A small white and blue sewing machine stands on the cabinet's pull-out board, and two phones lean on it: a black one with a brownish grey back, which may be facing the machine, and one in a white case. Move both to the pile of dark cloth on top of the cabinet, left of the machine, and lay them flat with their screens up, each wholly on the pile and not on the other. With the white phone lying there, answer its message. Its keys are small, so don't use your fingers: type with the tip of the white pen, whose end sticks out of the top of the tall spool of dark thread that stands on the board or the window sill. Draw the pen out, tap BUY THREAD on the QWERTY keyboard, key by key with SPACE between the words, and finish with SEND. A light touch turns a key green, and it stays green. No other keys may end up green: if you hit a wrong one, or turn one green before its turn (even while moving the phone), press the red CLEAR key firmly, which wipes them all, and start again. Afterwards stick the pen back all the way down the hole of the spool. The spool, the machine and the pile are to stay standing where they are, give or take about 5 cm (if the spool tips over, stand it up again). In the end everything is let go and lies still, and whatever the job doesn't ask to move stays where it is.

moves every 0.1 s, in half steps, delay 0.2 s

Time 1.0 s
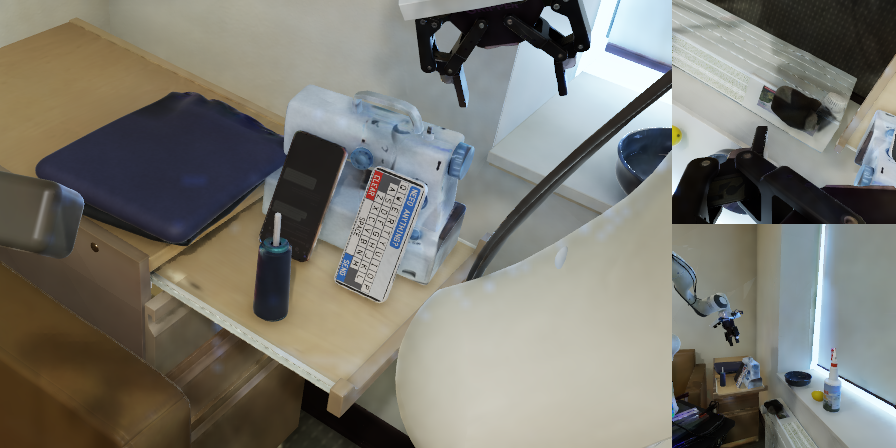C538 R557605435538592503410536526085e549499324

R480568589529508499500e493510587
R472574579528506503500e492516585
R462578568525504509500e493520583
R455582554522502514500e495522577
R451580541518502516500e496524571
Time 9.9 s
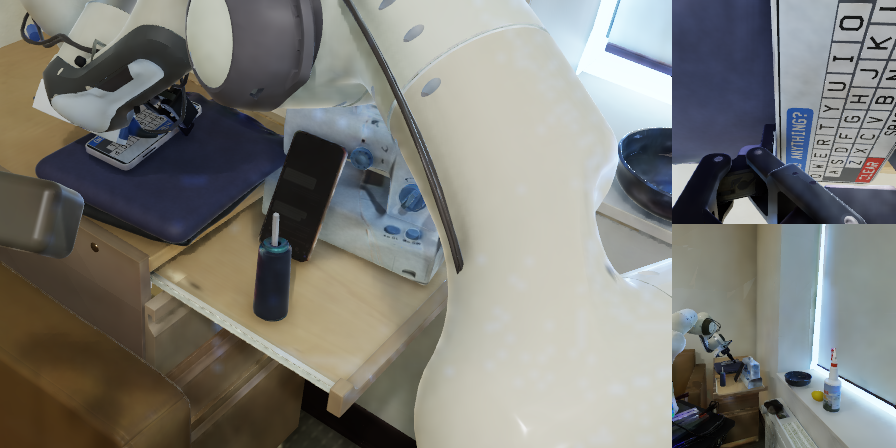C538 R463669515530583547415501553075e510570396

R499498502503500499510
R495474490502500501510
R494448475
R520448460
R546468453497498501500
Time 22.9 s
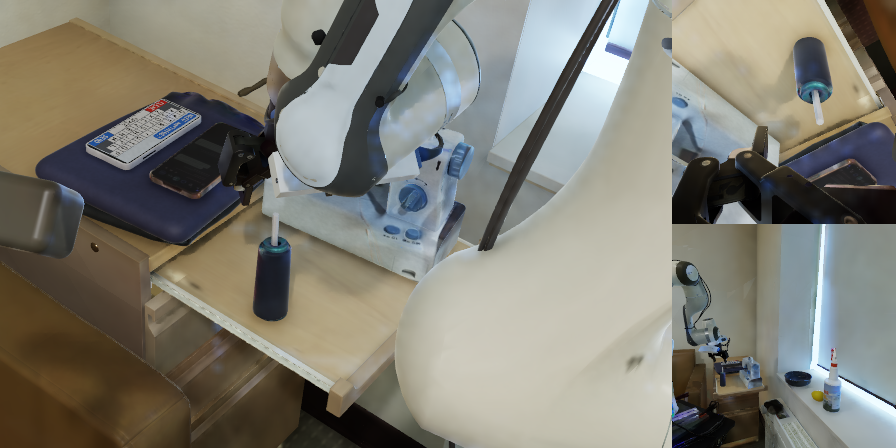C538 R504645443490595531405500469084e546504355

R495570523500500500460
R496560526499500502460
R494544522502500501460
R493532512501500498465
R496524510500500500474
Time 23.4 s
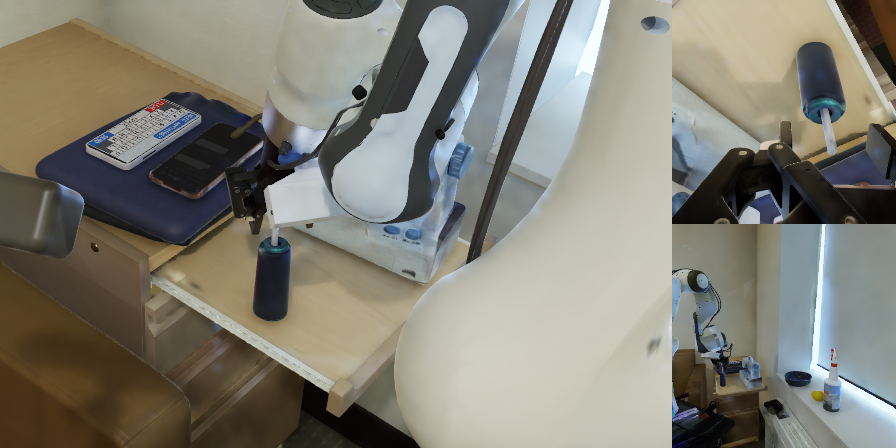C538 R504657447490595530405500469054e545511368

R499508506500500500464
R499504502500500500472
R499504502500500500481
R501504503500500500490
R500504500500500500491
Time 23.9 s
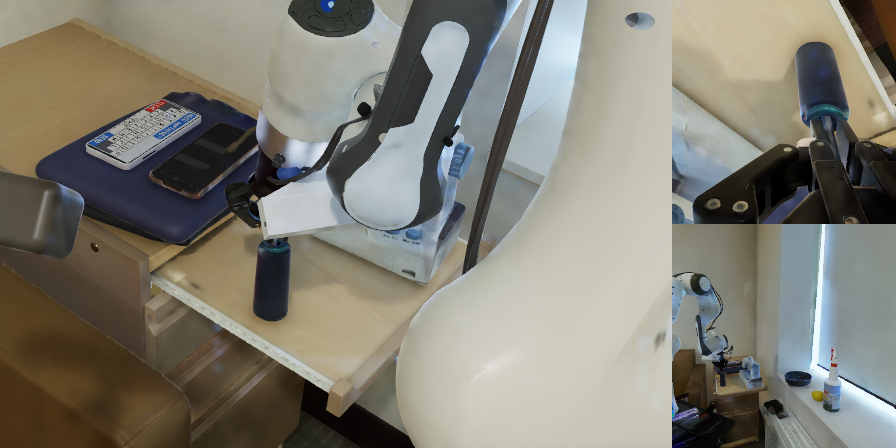C538 R502661448490595530405500469010e543514373

R500504500500500500491
R500478500500500500492
R500452500
R504428498
R504424493
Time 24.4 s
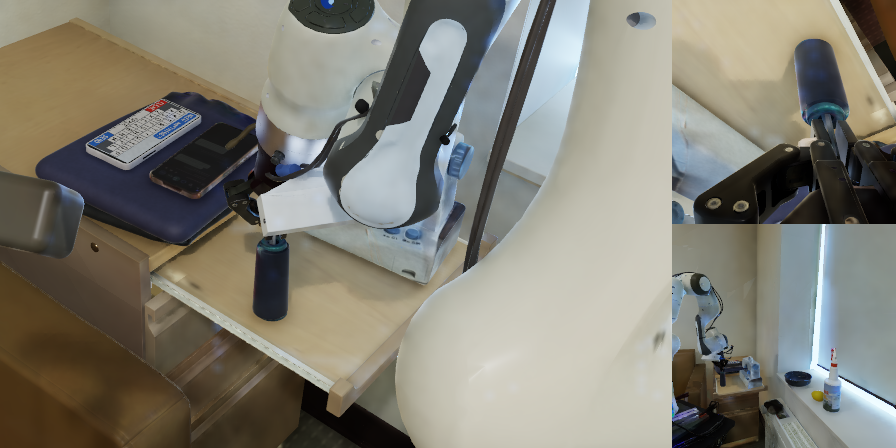C538 R502659449490595531405500469009e543513371

R501428494
R503426495
R503426492
R503426492
R501424494
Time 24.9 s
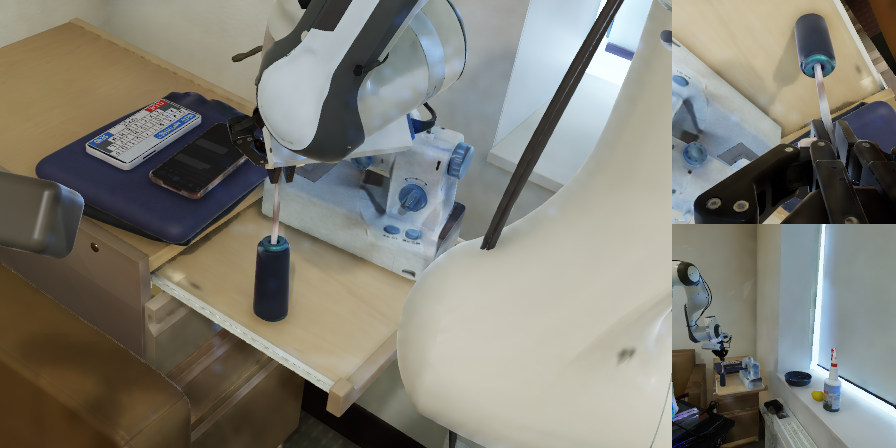C538 R502639449490595531405500469009e545504353

R502420497
R500444496
R502472497
R504498498
hold
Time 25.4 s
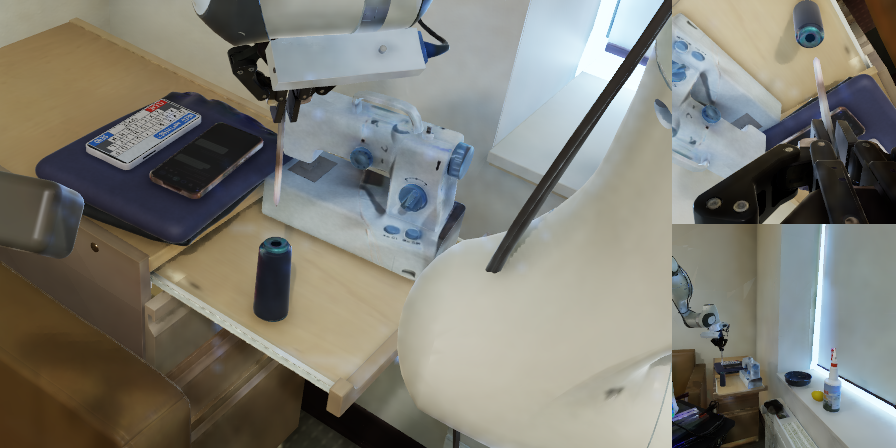C538 R502621449490595531405500469009e538500334

hold
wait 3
R495496504e501500503
R478488520501498506491e507500516
R454476540501496510492e513502536
R435472559499494513492e518506558
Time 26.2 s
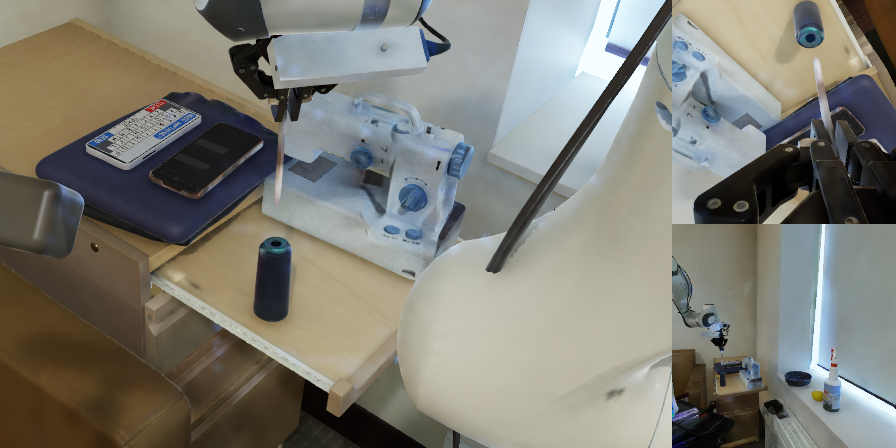C538 R501621449489595531405500469009e539501336

R424470573496494514492e517512576
R421472585496494514492e510520586
R421478594497494512492e501530594
R425492599498496511492e489538597
R428508601497496505492e475548597
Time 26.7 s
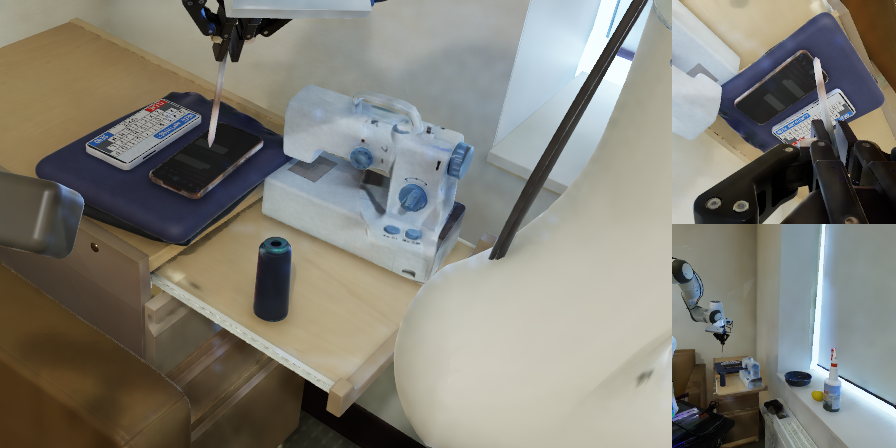C538 R483613467476593529408487464009e541504351

R432520599e461558593
R439530594500496496492e452564585
R441538584503494492492e443568573
R443544573503494488492e437570560
R447540563504496486492e437570548
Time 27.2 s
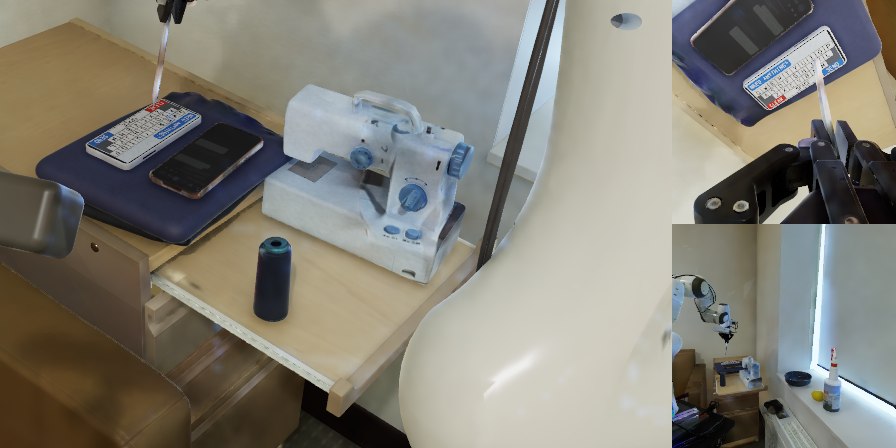C538 R465618491473592527410485460009e533518374

R452534551506496487492e443562535
R462528538505496489492e453552523
R472520527504496490492e463540515
R483508516504498493492e479524508
R496500507e493508503
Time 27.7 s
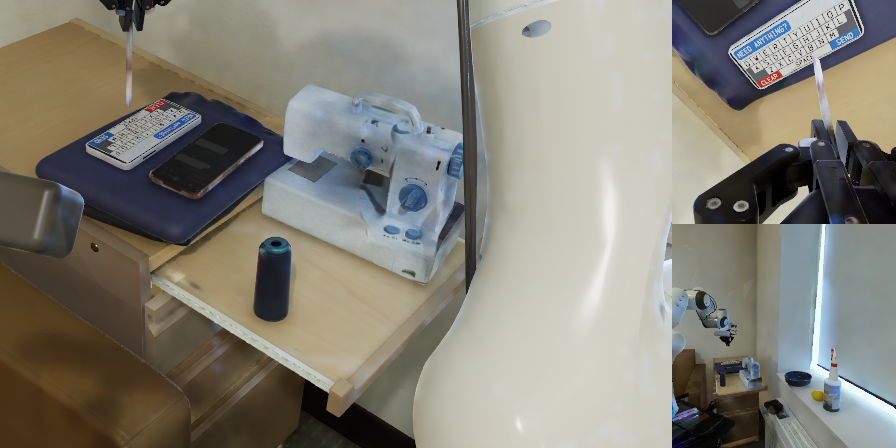C538 R452628504481594530411496455009e519533385

R503498502
hold
hold
hold
R503514495509500505492
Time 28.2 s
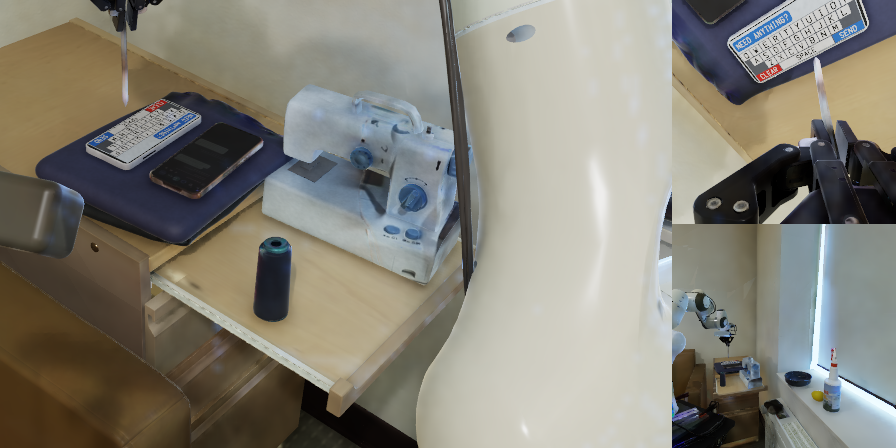C538 R451629505482593531411499454009e517535385

R505526489518500509492
R505524489516500508492
R505518491506500501492
R504510498
R505516496502500501492
R503518495
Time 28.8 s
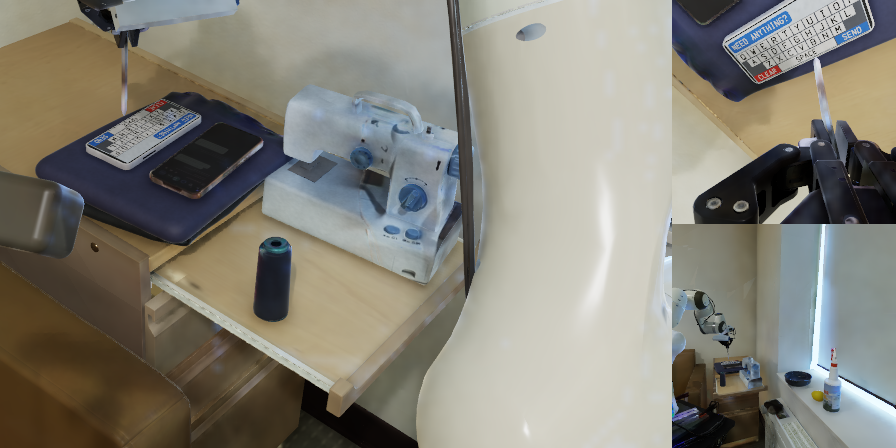C538 R451634503478589539411499454009e518533384

R501512498
R501508498
R500508500
R502512497
R502512497
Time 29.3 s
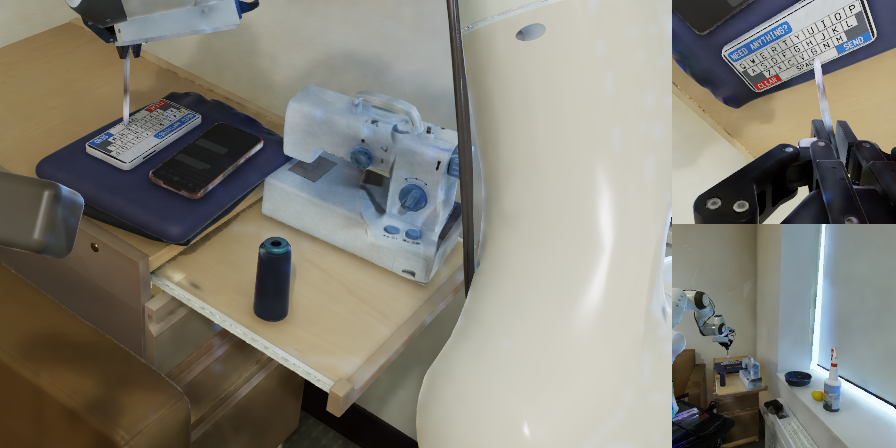C538 R452637502478589540411499454009e518533384

R502508497
R502508497
R502508497
R502508497
R501508498
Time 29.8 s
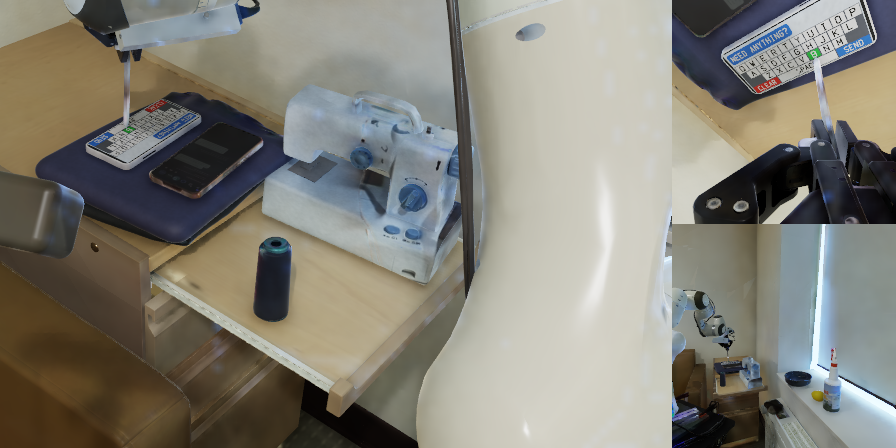C538 R452638502477589540411499454009e518533384

R501508498
R501508498
R501508498
R501508498
R501508498
R501508498
R501508498
R501508498
R499496506
R494486513
R506484499
R519486484
R526496474
R518498478
R508506486
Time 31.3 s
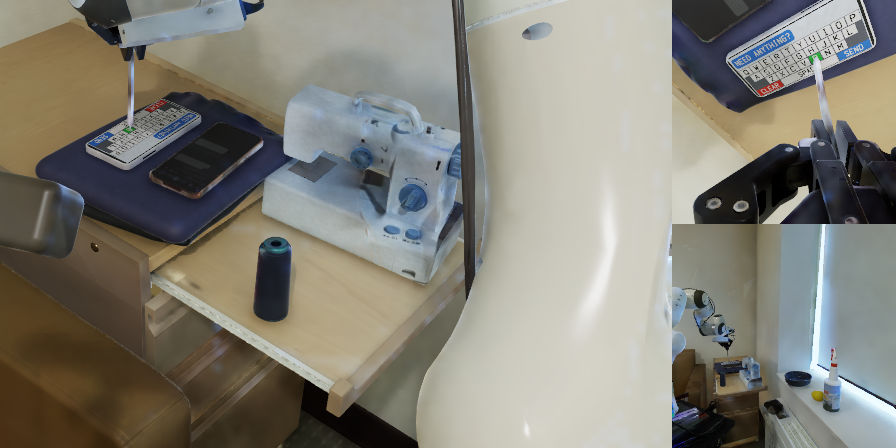C538 R454636500478589540411499454009e518531383

R505510489
R501496506
R501486517
R505488526
R508494529
